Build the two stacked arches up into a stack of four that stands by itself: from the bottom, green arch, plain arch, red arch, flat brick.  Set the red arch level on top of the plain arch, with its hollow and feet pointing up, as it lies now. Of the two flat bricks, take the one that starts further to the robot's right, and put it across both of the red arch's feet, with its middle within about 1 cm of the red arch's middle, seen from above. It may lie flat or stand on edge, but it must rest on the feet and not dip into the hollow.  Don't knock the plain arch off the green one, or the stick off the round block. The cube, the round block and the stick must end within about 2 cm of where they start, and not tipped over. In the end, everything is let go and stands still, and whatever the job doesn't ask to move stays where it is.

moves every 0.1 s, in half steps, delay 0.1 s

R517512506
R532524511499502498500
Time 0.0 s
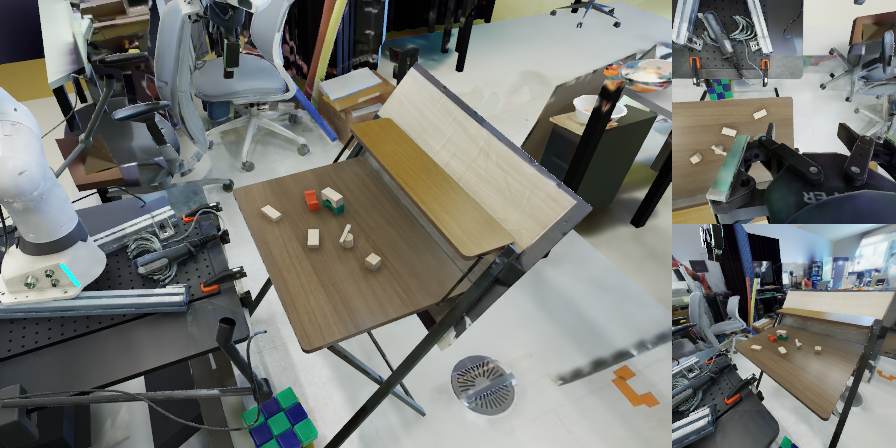C542 R435618510477596514463479591089e352539434

R563560513496502495500
R588590515494504491500
R606620512492504490500
R611638509492506490500
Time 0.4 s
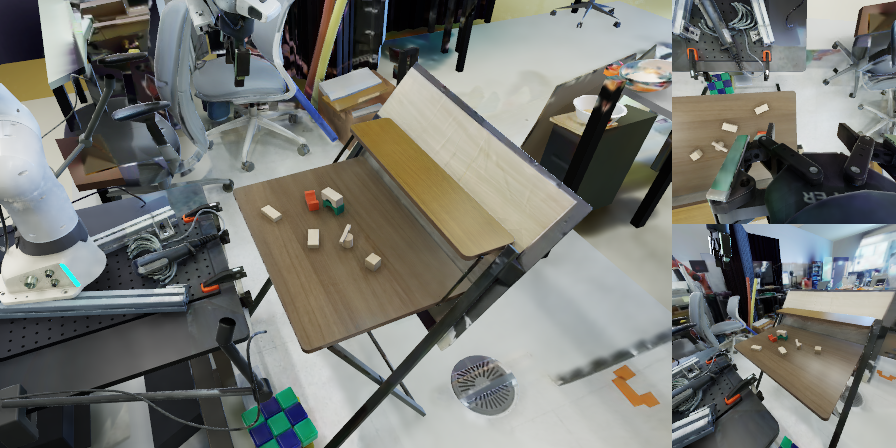C542 R444628512481597513464481592089e359539438

R609646508490506491500
R607648509489506489500
R602646509491506488500
R599646510491508488500
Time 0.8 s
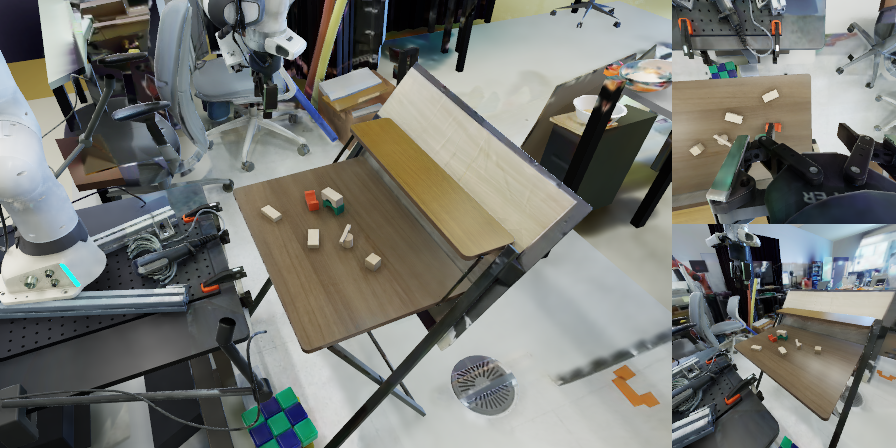C542 R458651513486599509466487593089e373543445

R594648510491508488500
R590650509490508487500
R585654509490508487500
R579658509490508487500
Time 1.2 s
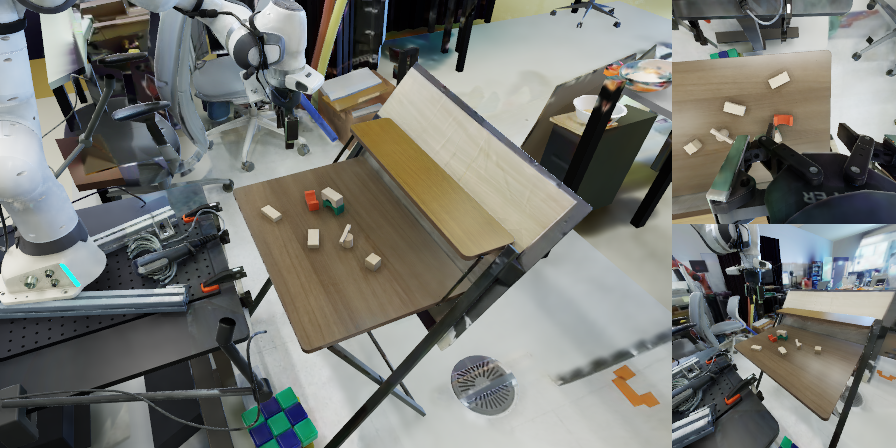C542 R470674513492599506468492595089e387551452

R571660511491508488500
R565662513491508488500
R554646511491506488500
R545630510492506490500
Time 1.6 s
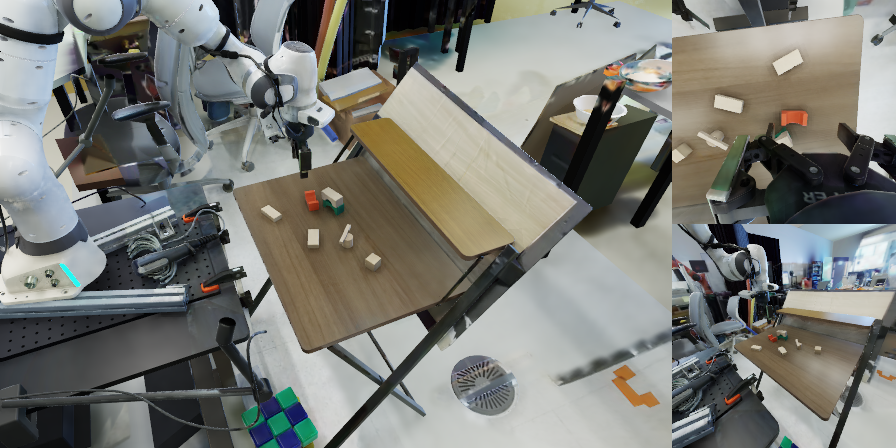C542 R477698514496600502471497596089e399562459

R528594506494504491500
R518564502495502493500
R513530499496502495500
R513508499
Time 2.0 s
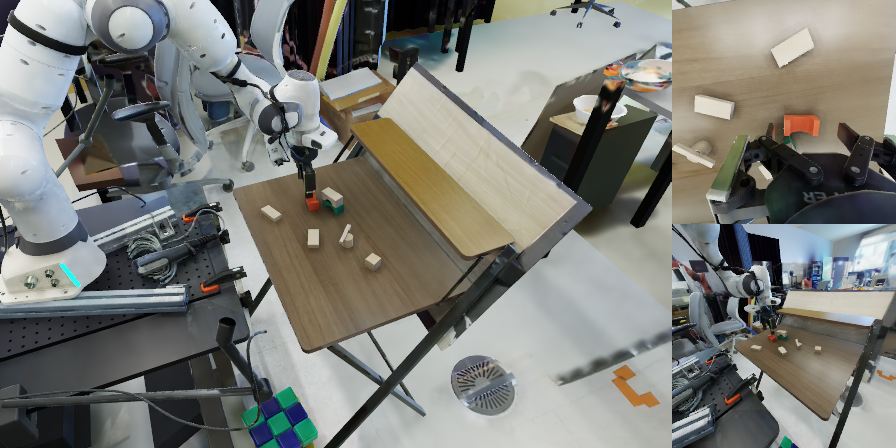C542 R479712514498600501472499596089e405570464

R513496499
R511494500
R508496499
R507496497
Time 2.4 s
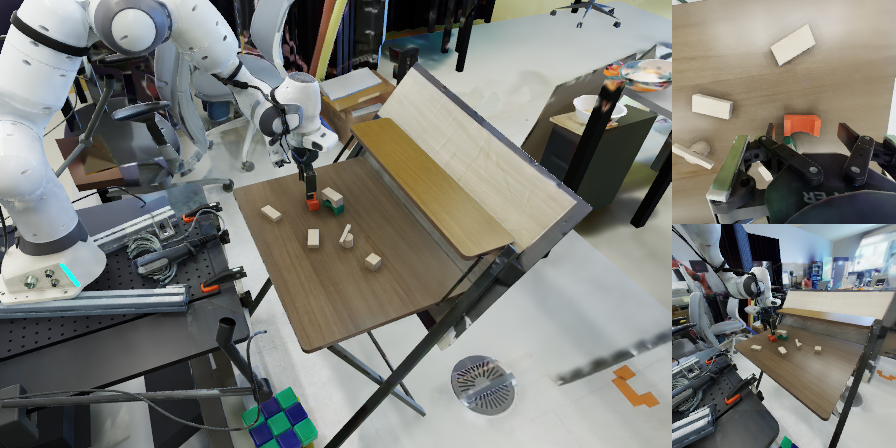C542 R480712514499600500473499596089e405570465

R506498498
R504498499
hold
hold
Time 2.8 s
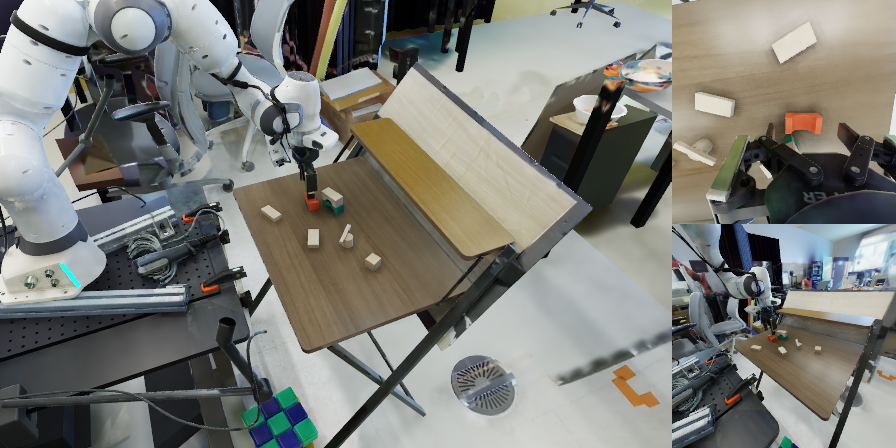C542 R480711514500600499473501596089e405571465

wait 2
R507512506
R516524513
R517544515
R514564514
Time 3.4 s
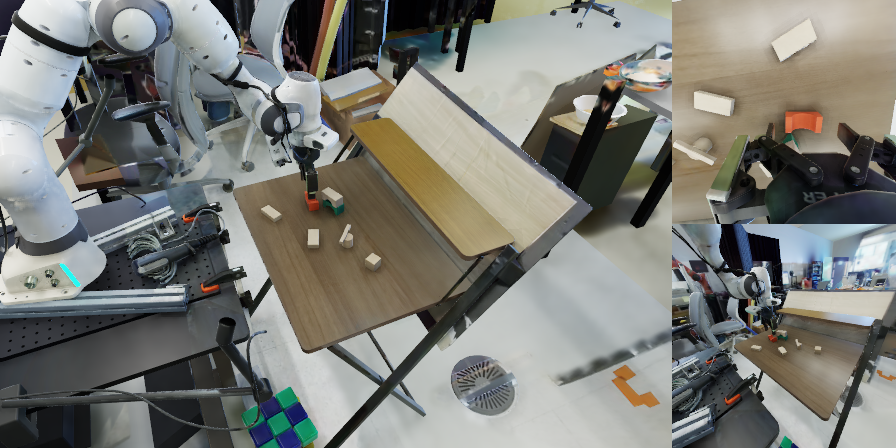C542 R481713515500600499473501596089e406572466

R508568510
R505564507
R501548502
R497532499
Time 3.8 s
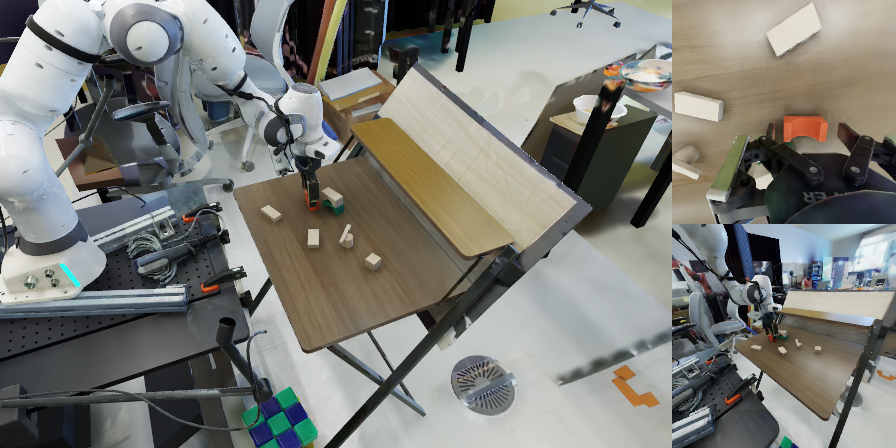C542 R481722515499600499473501596089e409577468

R499516498
R500508500
hold
hold
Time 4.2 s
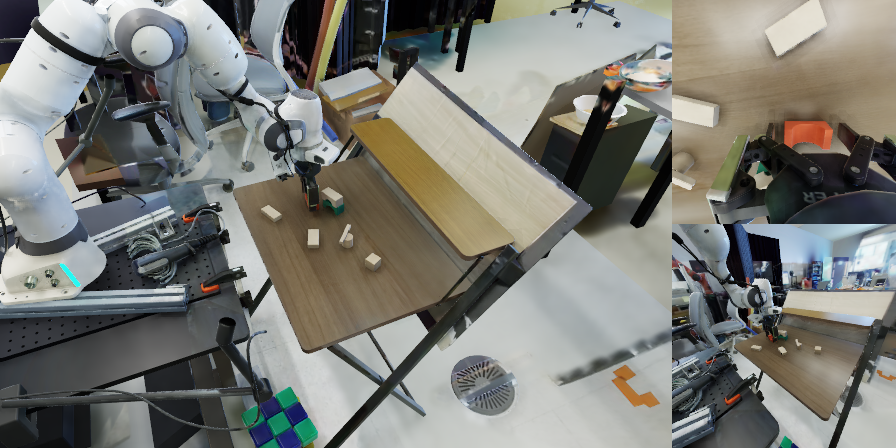C542 R481723515500600499473501596089e409579468

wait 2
R500502500502500499460
R500502500502500499460
R500502500500500500460
R497502499500500500460
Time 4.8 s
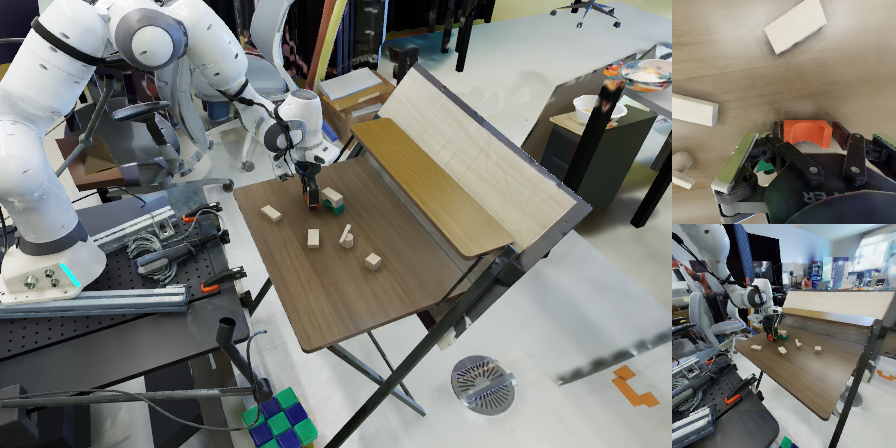C542 R482724515500600500473500596066e409579468

R487486494500500500460
R478472487500500500460
R469430482500500500460
R461390477500500500460
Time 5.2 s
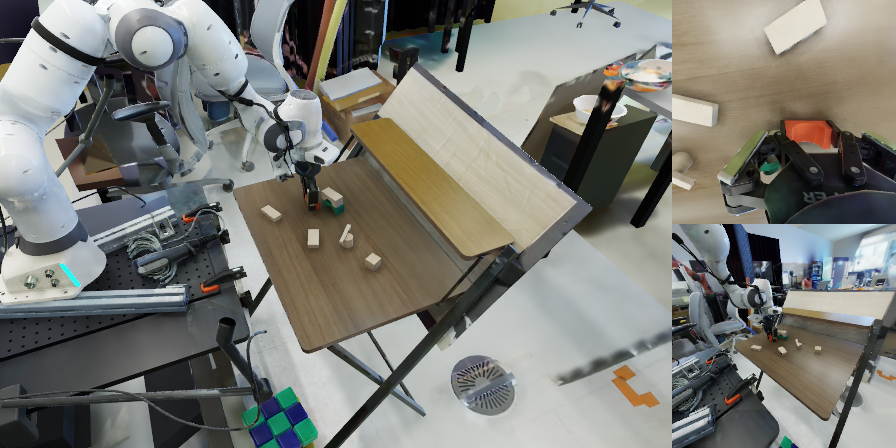C542 R481722515500600500473500596059e408575467

R477350470500480500490
R492326464499460503490
R542358466498442505490
R589402469499434507490
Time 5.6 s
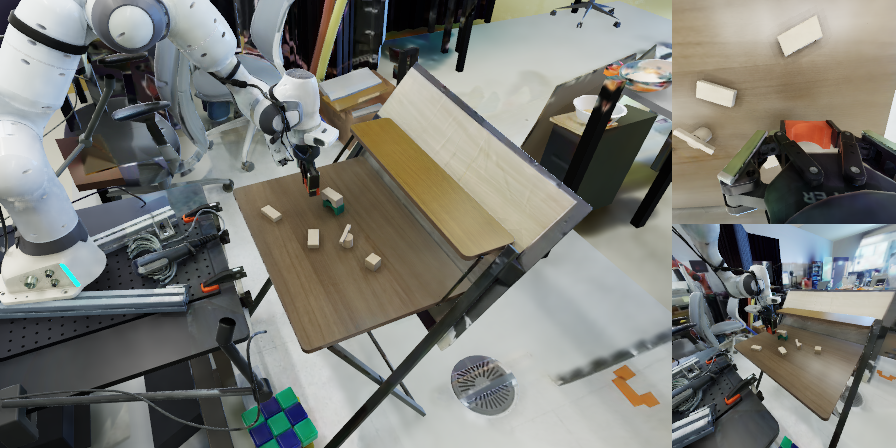C542 R485701513503600500457501590059e405569463

R595474475499438507490
R590532483499444507490
R553560492499458507490
R522564500499468507490
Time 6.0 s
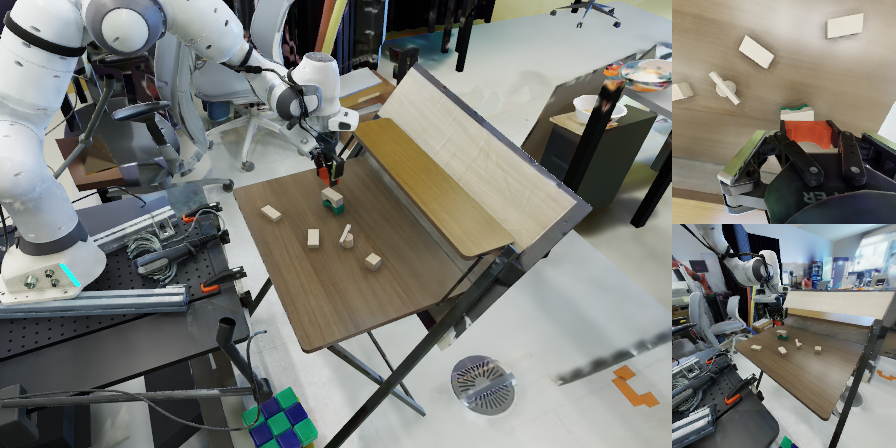C542 R497700508503600499438502578059e407570459

R505542507500478506490
R503514512502486506490
R506494510503490503490
R507488508503492501490
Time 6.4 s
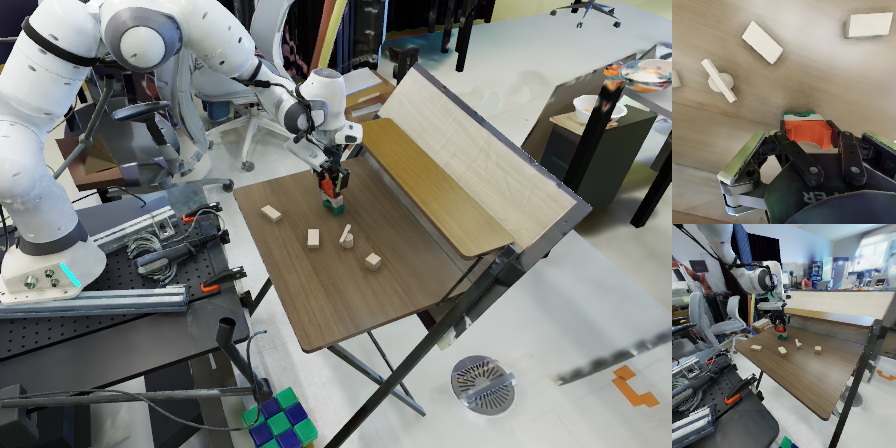C542 R497707508501600498433502574059e411575460

R506488504503494503490
R503490503503494503490
R501492502503496503490
R497496499
